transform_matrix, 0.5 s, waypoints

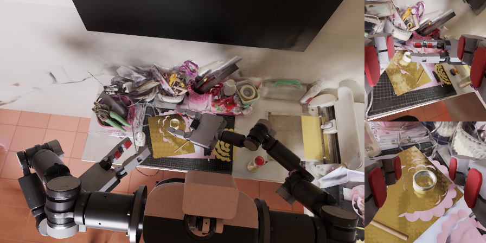R 433 123 75, 35 74 -57, 91 -40 3, 85. L 258 252 230, 79 -56 -24, -36 -75 55, 106. Camera 6 58 1296, 33 2 -94, 11 -99 1
right matrix: 0.206 0.915 0.348 0.433 0.533 -0.403 0.744 0.123 0.821 0.032 -0.570 0.075; gripper: 0.085
left matrix: 0.492 -0.363 0.791 0.258 0.350 -0.750 -0.562 0.252 0.797 0.553 -0.242 0.230; gripper: 0.106

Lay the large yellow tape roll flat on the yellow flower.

right matrix: 0.420 0.776 0.471 0.471 0.170 -0.577 0.799 0.021 0.891 -0.255 -0.375 0.178
left matrix: 0.488 -0.363 0.794 0.259 0.350 -0.751 -0.559 0.254 0.799 0.551 -0.239 0.231
